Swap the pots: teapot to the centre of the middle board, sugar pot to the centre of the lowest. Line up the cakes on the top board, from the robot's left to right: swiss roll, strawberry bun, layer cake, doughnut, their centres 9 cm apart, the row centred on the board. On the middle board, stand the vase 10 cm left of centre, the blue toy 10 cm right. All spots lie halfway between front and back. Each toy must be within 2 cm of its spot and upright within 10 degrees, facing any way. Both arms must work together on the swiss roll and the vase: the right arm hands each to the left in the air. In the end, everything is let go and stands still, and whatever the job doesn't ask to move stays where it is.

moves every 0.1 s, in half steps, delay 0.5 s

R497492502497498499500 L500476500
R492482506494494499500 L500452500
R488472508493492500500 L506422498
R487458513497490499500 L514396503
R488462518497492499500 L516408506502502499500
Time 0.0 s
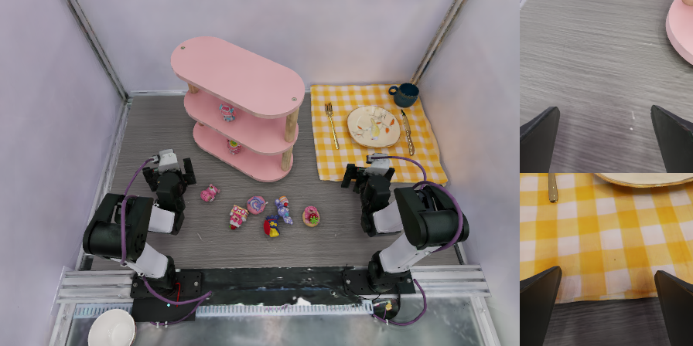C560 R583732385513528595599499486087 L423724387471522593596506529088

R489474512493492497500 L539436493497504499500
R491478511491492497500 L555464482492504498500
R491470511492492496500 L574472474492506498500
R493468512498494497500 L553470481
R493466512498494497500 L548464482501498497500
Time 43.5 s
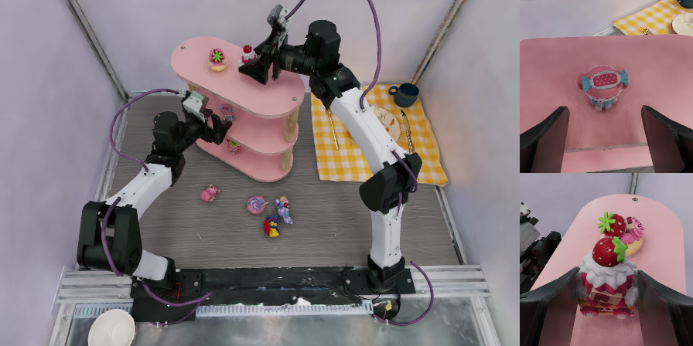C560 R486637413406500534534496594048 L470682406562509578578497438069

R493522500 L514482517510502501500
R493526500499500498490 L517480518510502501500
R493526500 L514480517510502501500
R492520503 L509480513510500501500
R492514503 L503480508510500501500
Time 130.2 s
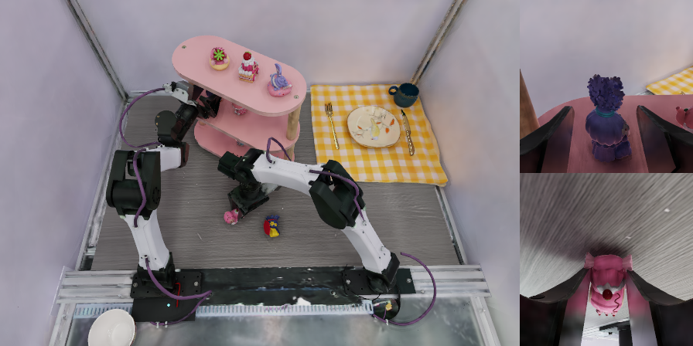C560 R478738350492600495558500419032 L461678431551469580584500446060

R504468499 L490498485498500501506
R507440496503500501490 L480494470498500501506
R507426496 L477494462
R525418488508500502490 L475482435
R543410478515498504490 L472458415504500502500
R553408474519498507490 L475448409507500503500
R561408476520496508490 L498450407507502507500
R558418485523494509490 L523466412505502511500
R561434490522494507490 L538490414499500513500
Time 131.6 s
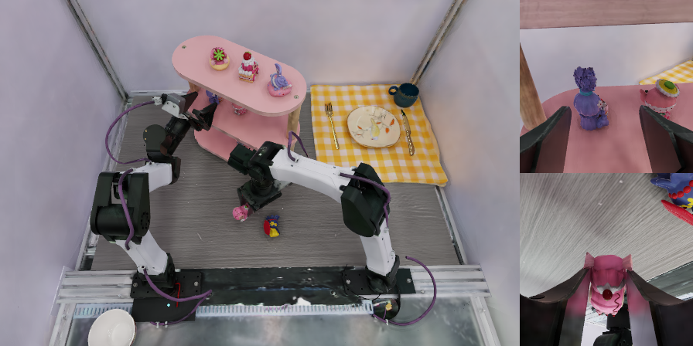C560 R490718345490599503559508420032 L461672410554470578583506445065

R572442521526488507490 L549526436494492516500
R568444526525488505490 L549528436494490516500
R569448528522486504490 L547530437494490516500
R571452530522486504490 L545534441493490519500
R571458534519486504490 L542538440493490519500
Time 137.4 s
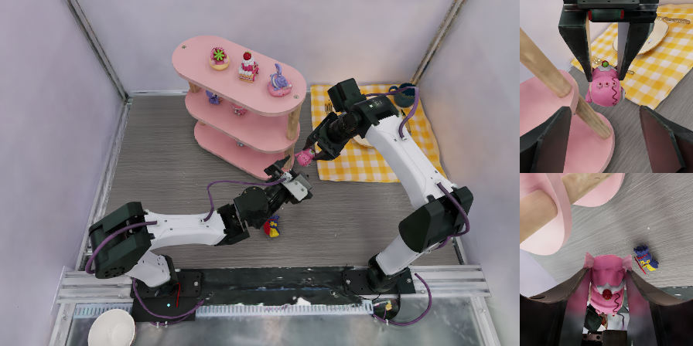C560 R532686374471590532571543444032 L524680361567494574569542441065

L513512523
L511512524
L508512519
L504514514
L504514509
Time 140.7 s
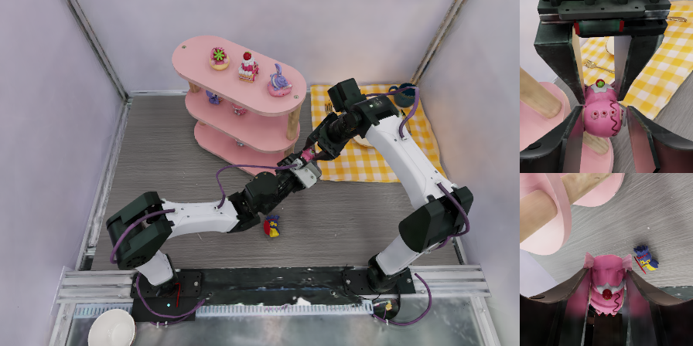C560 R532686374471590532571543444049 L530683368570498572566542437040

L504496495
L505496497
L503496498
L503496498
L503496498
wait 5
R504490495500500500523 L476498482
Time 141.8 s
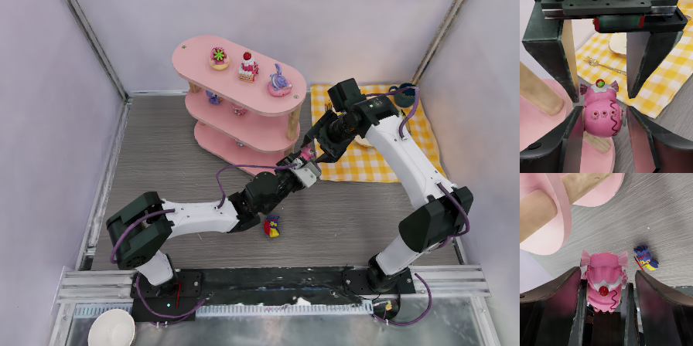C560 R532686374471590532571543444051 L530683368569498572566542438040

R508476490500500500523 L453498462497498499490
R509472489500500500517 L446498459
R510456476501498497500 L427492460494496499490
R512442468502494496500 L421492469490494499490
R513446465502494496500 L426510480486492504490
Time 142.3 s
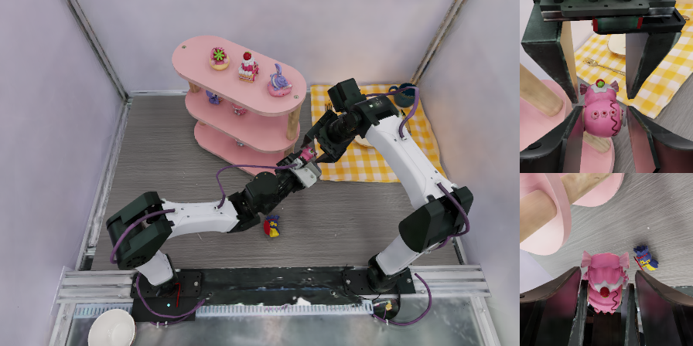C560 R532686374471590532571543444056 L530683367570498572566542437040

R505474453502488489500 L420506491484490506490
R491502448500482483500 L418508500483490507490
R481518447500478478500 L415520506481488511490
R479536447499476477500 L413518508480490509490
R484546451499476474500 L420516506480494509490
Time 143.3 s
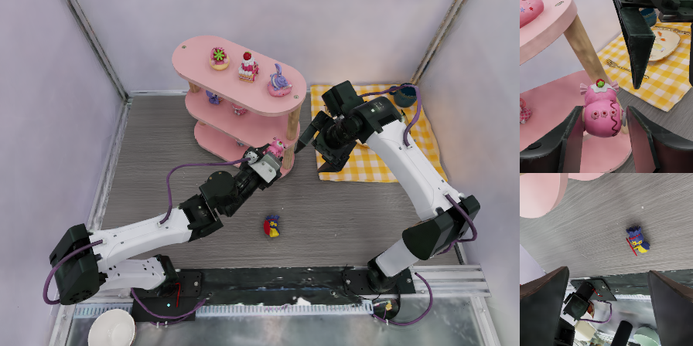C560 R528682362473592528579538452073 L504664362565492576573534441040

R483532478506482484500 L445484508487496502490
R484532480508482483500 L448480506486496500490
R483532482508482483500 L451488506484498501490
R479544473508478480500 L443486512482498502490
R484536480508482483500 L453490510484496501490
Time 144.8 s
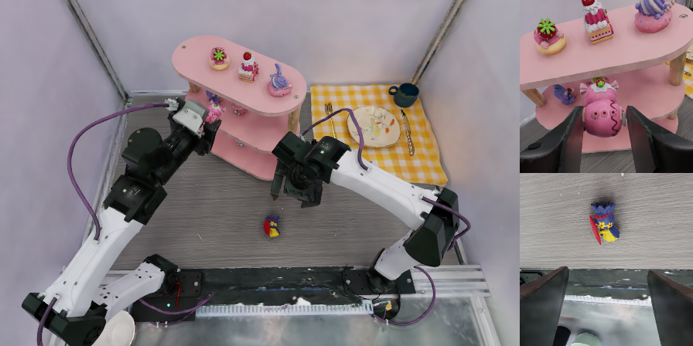C560 R516701344485596524596519482073 L470640372552498585583525450040

R478564488506476477500 L473490567482498495490
R483554490505480479500 L475502556482496495490
R487552495505482479500 L480510557482498495490
R488550501504482481500 L482514560482500495490
R486556500504480478500 L476504576484498494490
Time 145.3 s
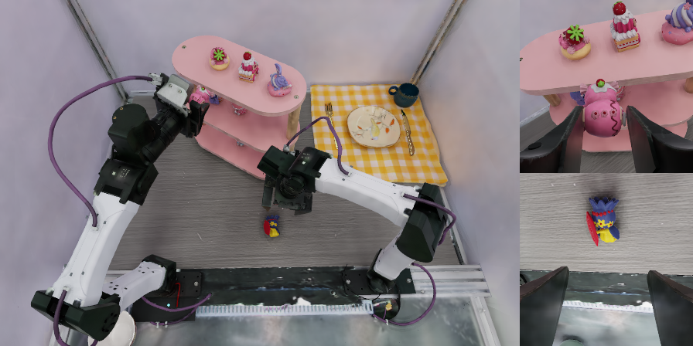C560 R511708340490597524599512492073 L464633380550500586584521451040

R490550499504482481500 L479512562486498493490
R491542501503484483500 L483520564484498494490
R493532504504486485500 L487522567483498492490
R494532506504486485500 L481510583486498490490
R496530505504488485500 L483516567487496492490
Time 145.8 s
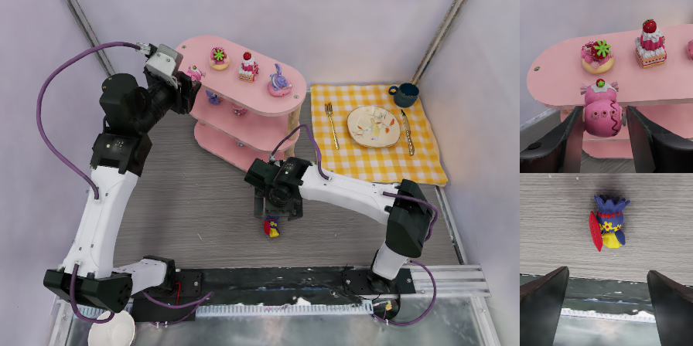C560 R507716338494597523600506502073 L457628393546502589587517454040

R497520507504490488500 L484532569484496491490
R500510507506492491500 L493534572484498491490
R500506507506492491500 L493526582487498492490
R500506507506494491500 L495528568486498493490
R502506506506494491500 L496540558486498493490
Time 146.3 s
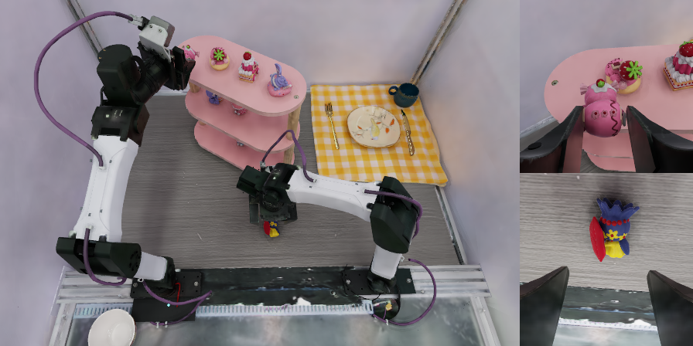C560 R505723337498598521600501508073 L453626407544504590589513456040

R501506504504494492500 L500538546486498493490
R501502504503496493500 L502532542488498493490
R502498503 L501530540489498495490
R503496501 L500532536489498495490
R506498498 L500532532489498495490
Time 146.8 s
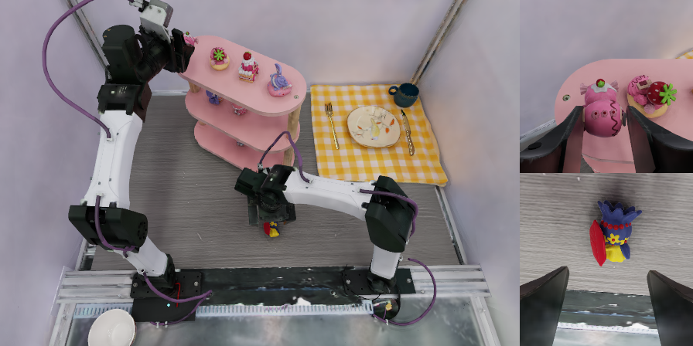C560 R504724338499597522600499510073 L452629420543507590590508457040

R505500497 L499530527489498495490
L501528526489498495490
L500528524489498495463
L500530524489498495466
L499530520491498497466
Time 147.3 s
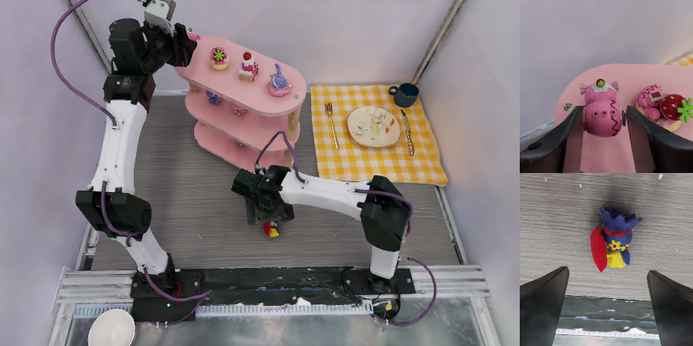C560 R504724339500597524599497512073 L453631426543507590590506457040

L498530516491498497466
L498526511491498497490
L498524508492498498490
L498522508492498498490
L498524508492498498490
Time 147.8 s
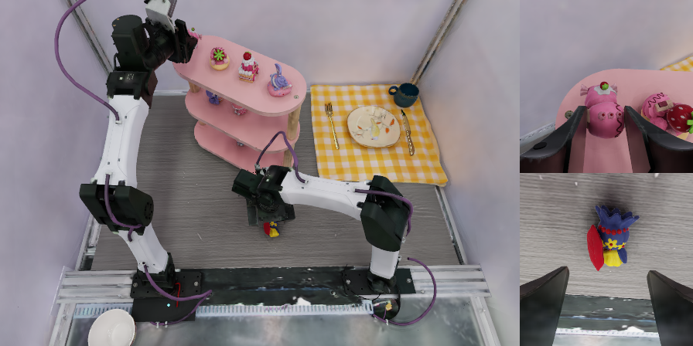C560 R505724338501597524599496512073 L453632430543507590590504457035

L498524508492498498490
L499520506492498498490
L497514502
L497506499
hold
L499494498
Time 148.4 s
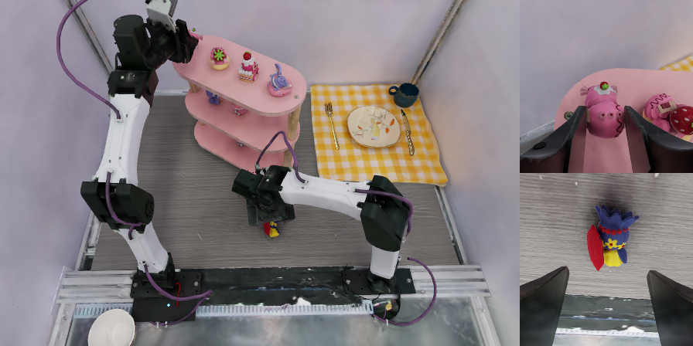C560 R505724338501597524599496512073 L453633431543509590590503457035

L499494498
L499494498
L499494498
L499494498
L499494498
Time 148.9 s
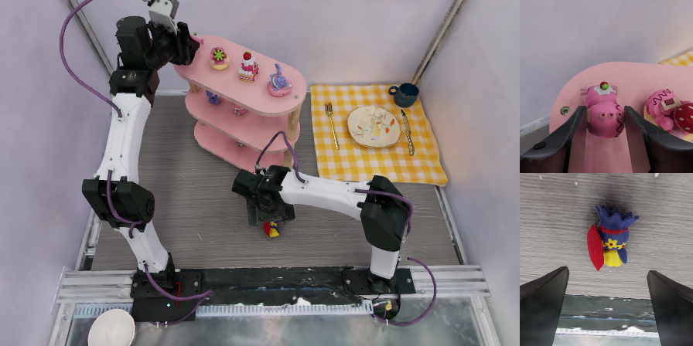C560 R505724338501597524599496512073 L453635431543511590590501457035

L499494498
L499494498
L499496498
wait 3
R496524505 L499508506
R494542509503500498500 L498516508503498501490
R492556513 L499524513
R495564513503500493500 L500530514
R494560516503498493500 L501530512
R498550516504498495500 L502520506
R503542515 L502516503
R509538513 L501518502
R510536515504500495500 L502516499
R510536515503500493500 L501512497
R511538517503500493500 L501510494
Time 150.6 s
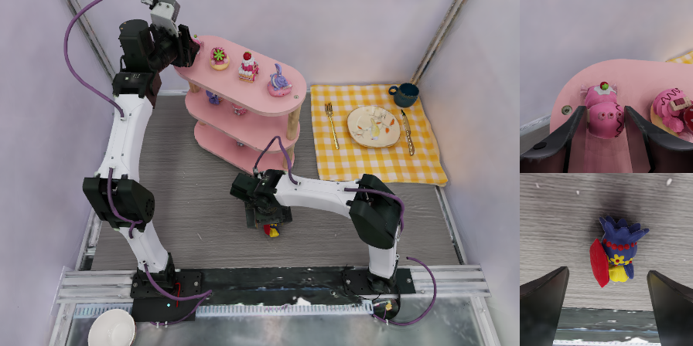C560 R503731339502597523599495512073 L453639433542512590591501458035

R513534515503500493500 L501510494
R513528513503500493500 L501510494
R512522514503500493500 L501510494
R511520512503500493500 L501510494
R511520512503500493500 L501510494
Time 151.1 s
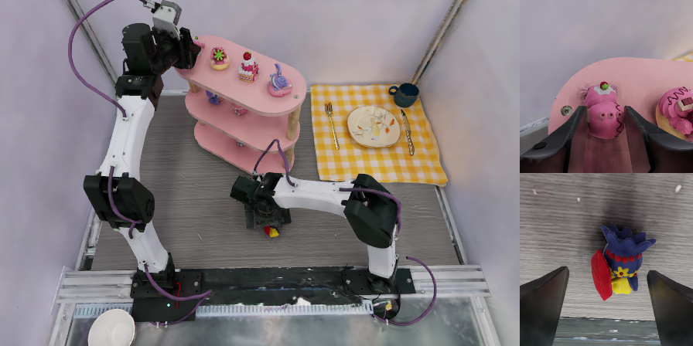C560 R503735339502597523599495512073 L453641434542511590591501458035

R511518512504500495500 L503510493
R511516512 L501510494
R509510511 L501510494
R506504508 L501508497
R502502506 L502508499
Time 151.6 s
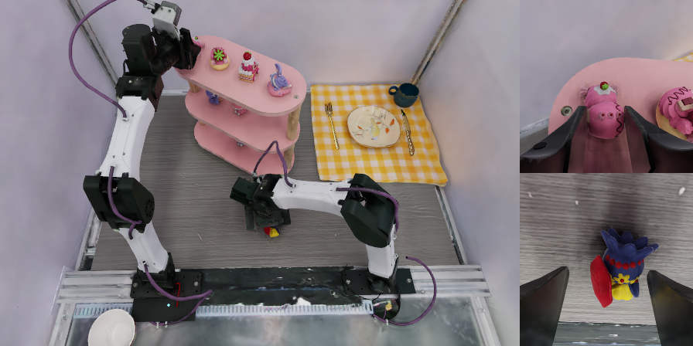C560 R503736339503597523599494512073 L453641434542510590591502458035

L502508499
L500508500
L500508500
L500508500
L500508500
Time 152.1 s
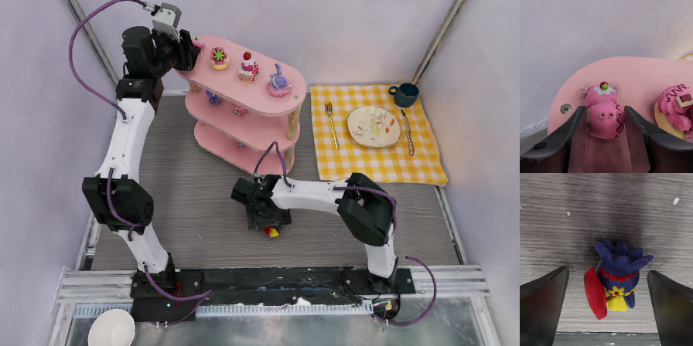C560 R504738341504597525599492512073 L453641433542509590591502458035

L500508500
L500508500
L502508499
L502508499
L500508500
L500508500
L500508500
L500508500
L500506500
L500506500
L500506500
R501500497497500499460 L500506500500500500526
R501500497497500499460 L500506500500500500526
R501500497497500499460 L502506499500500500525
R499498498498500501460 L501486502
R499498498498500501460 L499468503512500499500
R499498498498500501460 L498468504512500499500
L499468503512500499500
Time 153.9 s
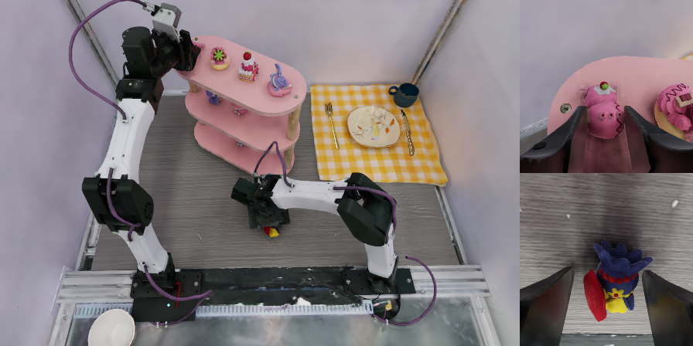C560 R504738341505597525599492512046 L453644433542512590591501458057

L501468504512500499500
L501472502509500499500
L501476502507500500500
L500482500
L500488500
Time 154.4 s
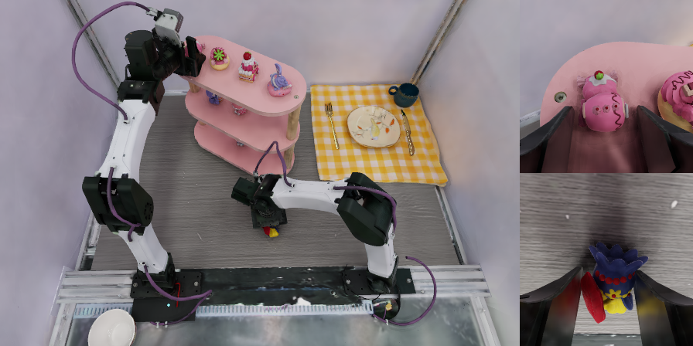C560 R504738341504597524599492512046 L453646433542514590591500458059

hold
hold
hold
hold
hold
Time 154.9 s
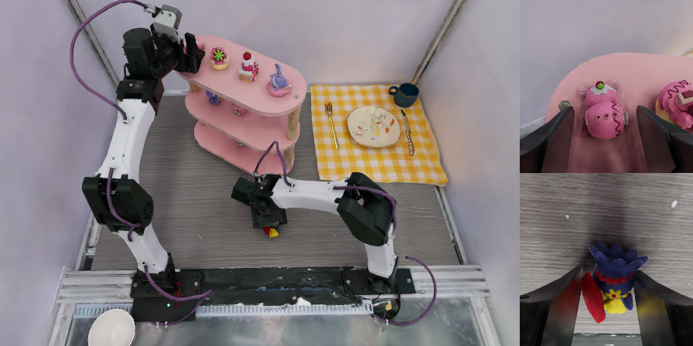C560 R504738341504597524599492512046 L453642433542510590591502458059

L500504500
L500504500
L500504500
L498506501
L498506501
L500506500
L500506500
L500506500
L498506501
L500506500
L500504500
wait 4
R497470499506498501490 L496498491
R498440497510498501490 L494492480
R498418497513498501490 L493490471
R492404510528498505490 L483480446
R493404519543496507490 L475472423
R498430523542498505490 L478478431
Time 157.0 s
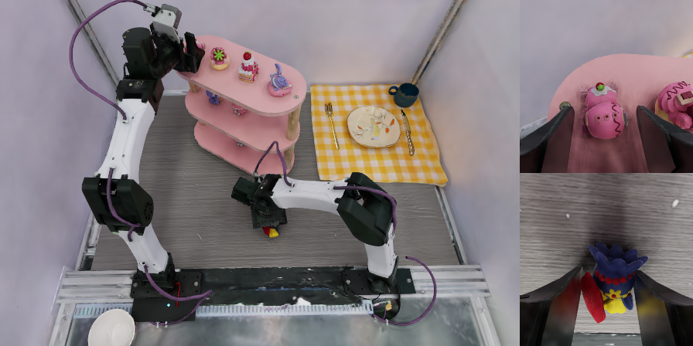C560 R504738341504597524599493512046 L453642433542510590591502458060

R502440535547500505490 L469482429499496498500
R504448545551502504490 L466494431495494496500
R505456547548504504490 L468516442491494497500
R500450550552502506490 L458528441489488495500
R497444557556502508490 L454536439489486495500
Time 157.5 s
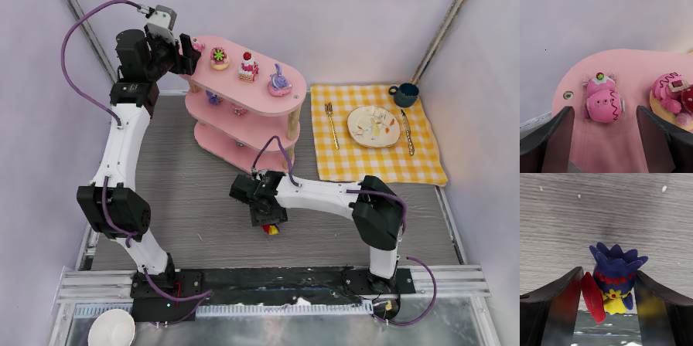C560 R503726340501595532598493516046 L449637425539509592592502460060

R497450553551502507490 L460544447488486493500
R496444555555502506490 L455550451489482495500
R496440558558500507490 L453560455491480494500
R497444553553500508490 L460566462491482494500
R496436555556502508490 L455568465491480494500
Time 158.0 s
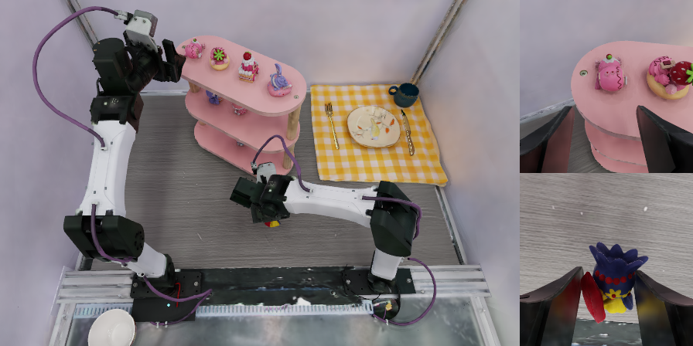C560 R504719345499586550599492515046 L442634413534508594594503465060

R493428558559504509490 L454560468497478495500
R493432551553504508490 L461554474499480496500
R493428551556504508490 L457560471499478496500
R493422551559506509490 L455560472499478496500
R497426545554506509490 L460554476501480497500
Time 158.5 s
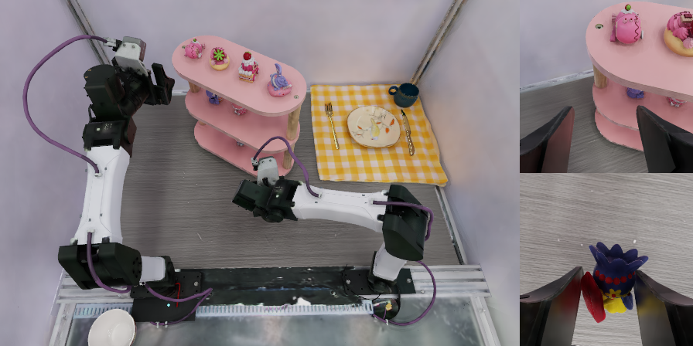C560 R503713351496573568598491515046 L434644403524514596597500476060

R494416545557508510490 L459560475498480497500
R494410545558510511490 L459562475501478497500
R495414539553512510490 L463560477501480497500
R496408537554514512490 L461566474499478496500
R496404534554516512490 L458564473501478497500
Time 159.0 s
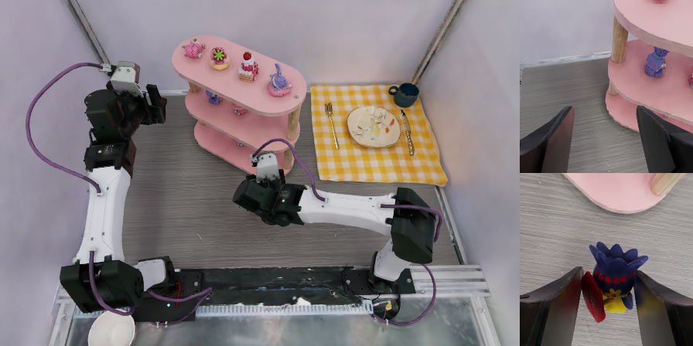C560 R502706358493555583598490515046 L426655396512518598599499488060

R502412528549516513490 L460558476501480497500
R504410524547516512490 L458564473501480497500
R505408521545518513490 L459566472501478497500
R506414516539518515490 L464562476501480497500
R507416514536518514490 L462566472499480496500
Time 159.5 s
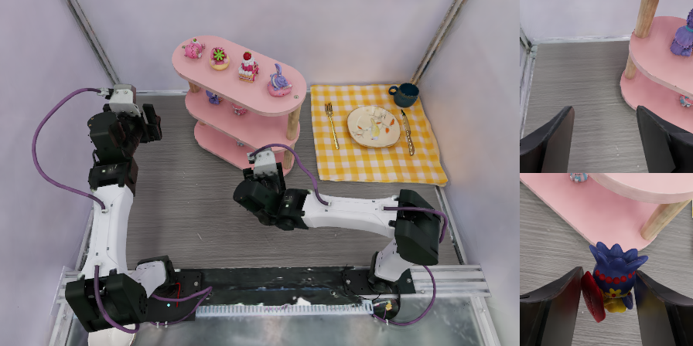C560 R500696365492534594598488513046 L420666391501520598600499499060

R506424513533518514490 L459566472501478497500
R509440511528518513490 L463562474501480497500
R508450512525518512490 L463568470501478497500
R509458513523516509490 L463568470501478497500
R508468512520514508490 L465562473502480499500
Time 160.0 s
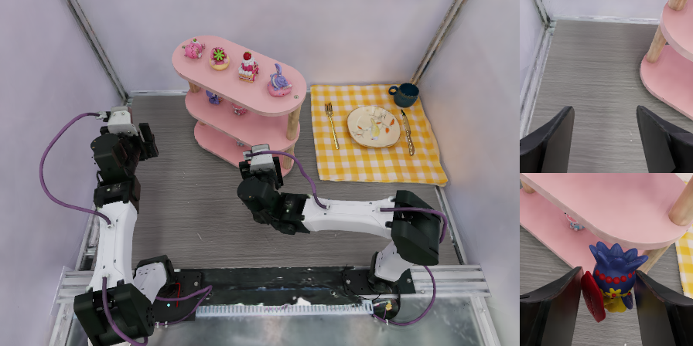C560 R498685370495513599599488507046 L413678384490523597599500511060

R511468517520514508490 L463564470501480497500
R513468520521514510490 L463562470502480499500
R514472524521514510490 L465560470502480499500
R515476529521514510490 L470554474502482499500
R517484537521512510490 L483534485503488498500
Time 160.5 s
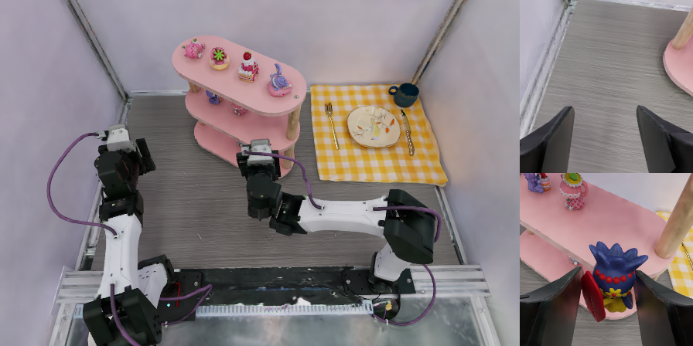C560 R497675372500498600600491500046 L406690378478526594597501523060

R515490540521508510490 L488518493503492498500
R510492544519502511490 L494510499505496497500
R507492543519500511490 L497510499
R501490531517496510490 L497512499
R498492526517496510490 L499514498
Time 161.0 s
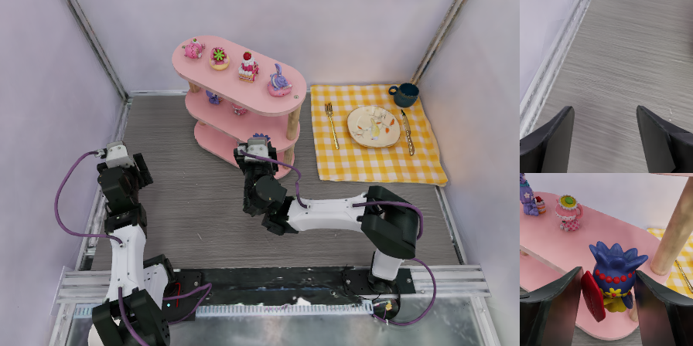C560 R497673377506488599599490493046 L401699373468528591595502532060

R496492522516496509490 L500514500
R497492524516496509490 L500510500
R499492520513496508490 L501504502
R500488517513496508490
R498486516514496510490 L503504501
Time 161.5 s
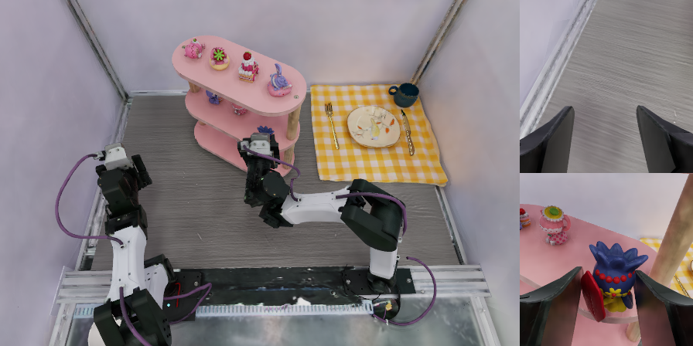C560 R500674384509482598599491490046 L400699372467526591594501534060

R498490518514498510490 L503506501
R497494521513498508490 L503506501
R498492516513498508490 L502504499
R499486510510498508490
R498482504511496509490
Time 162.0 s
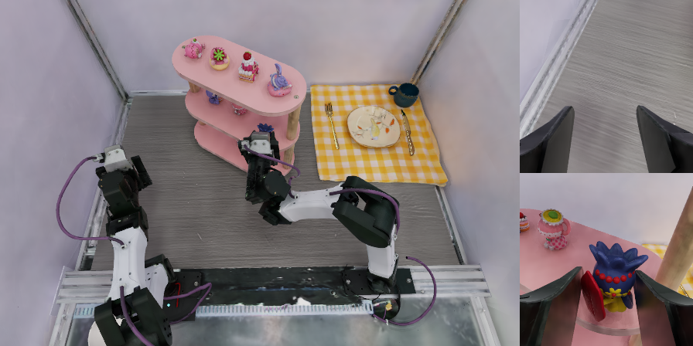C560 R500675387508478597599492490046 L400700372466525591594500535060

R498482504508496509490
R498484504508498509490
R499486503508498509490
R499488503507498507490
R500492500503498505490
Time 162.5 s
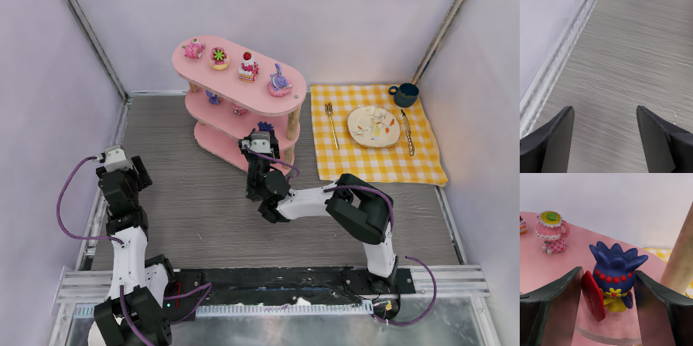C560 R500677389508476597599492490046 L400700372467526591594500535060

R500496500
hold
hold
hold
hold
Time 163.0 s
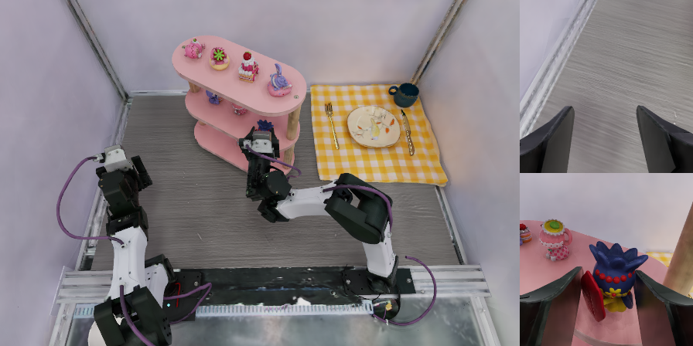C560 R499675390508473596599496491046 L400700372467526591594500535060

hold
hold
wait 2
R503510522499498503490
R505516540
R505520547501498504490
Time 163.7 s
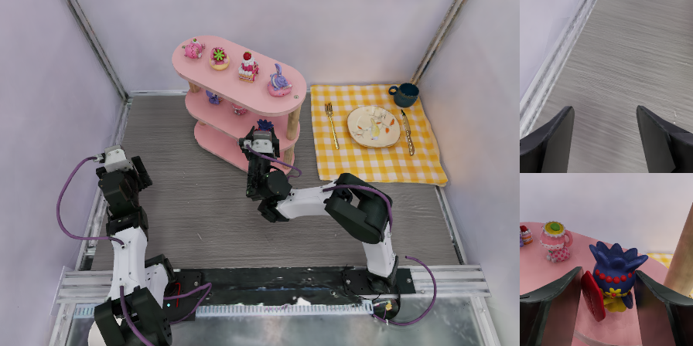C560 R499675390508473596599496491046 L400701372467526591594500535060

R501522548501496504490
R491526537499494503490
R488528532498494501490
R489524527
R491522523
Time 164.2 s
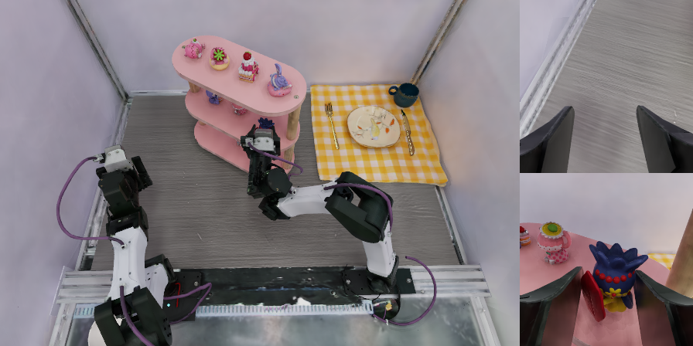C560 R501675394509473596599497490046 L400701372467526591594500535060

R492520520
R493520519
R495518521
R495518521
R496518515
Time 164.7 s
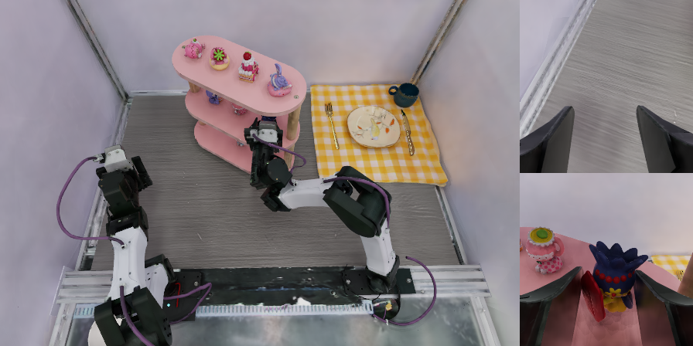C560 R501678400508473596600499492046 L400701372467526591594500535060

R495516511
R496514505
R495512503
R496512505
R496512505
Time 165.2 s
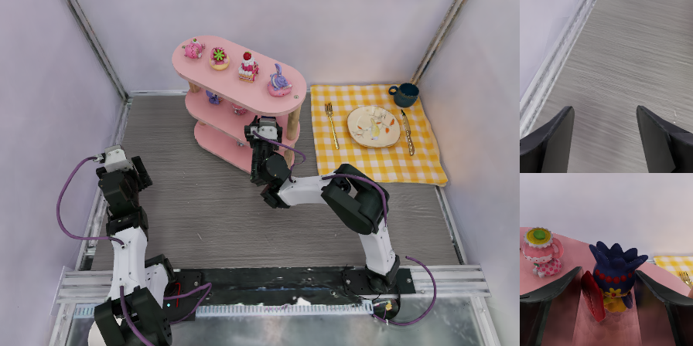C560 R501679403507473596600499492046 L400701372467526591594500535060

R498512504
R498508501
hold
R500502500500500500526
R500502500500500500526
R500502500500500500525
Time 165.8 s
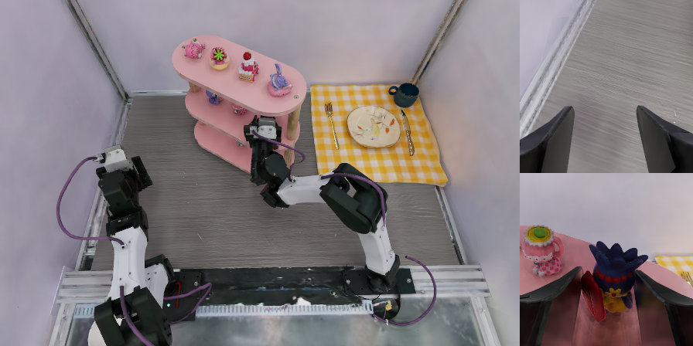C560 R501680403507473596600499493046 L400701372467526591594500535060

hold
hold
hold
hold
hold
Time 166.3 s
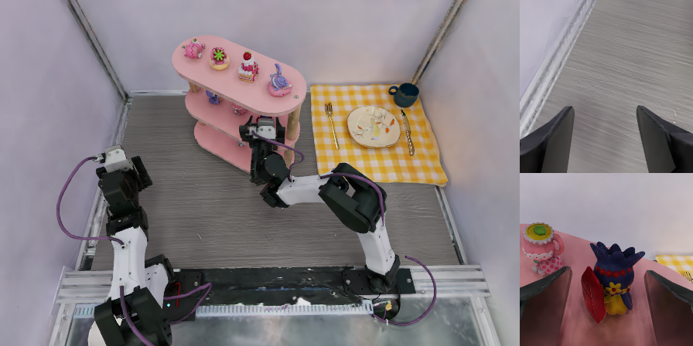C560 R500681404506473596600499493070 L400701372467526591594500535060

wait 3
R500494478
R500490457
R500484428497500499500
R504482406493500497500
R506470395492500496500
R532460397488500496500
R555466405484500494500
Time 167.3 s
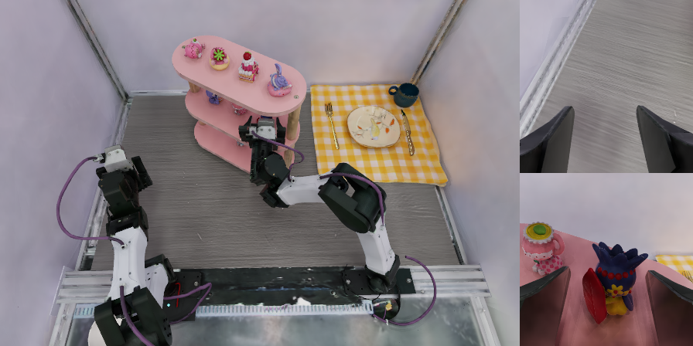C560 R500680403507473596600500493070 L400701372467526591594500535060

R563482419478500488500
R575496435476498485500
R579512449473496482500
R566530465475496481500
R570534479475496481500
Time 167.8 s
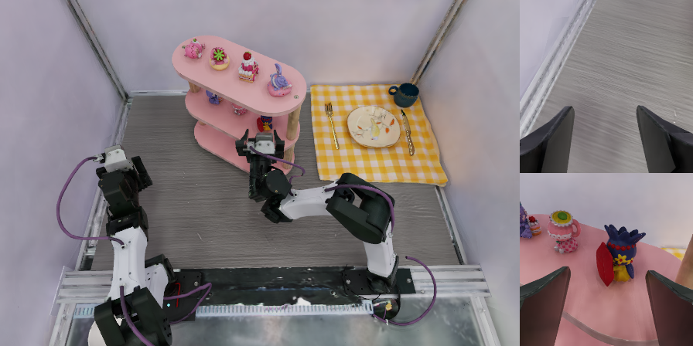C560 R500677387502476597600498497070 L400701372467526591594500535060

R574538491474494479500
R567544496477494477500
R578540498477494480500
R577540499475492481500
R573546501474490479500
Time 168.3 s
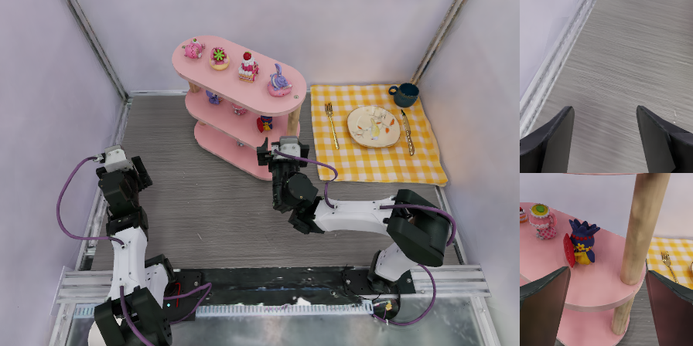C560 R513671378499486599600496501070 L400701372467526591594500535060

R582544507472492480500
R580546509472490480500
R581554513469490480500
R582554515467488479500
R578550512466488482500
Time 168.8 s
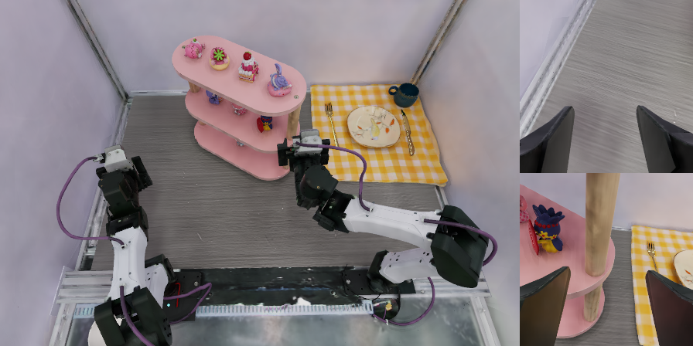C560 R528673380496496600599489503070 L400701372467526591594500535060

R571544512467486483500
R547526505476488490500
R533510502483488492500
R526502499487488495500
R530498502488490493500
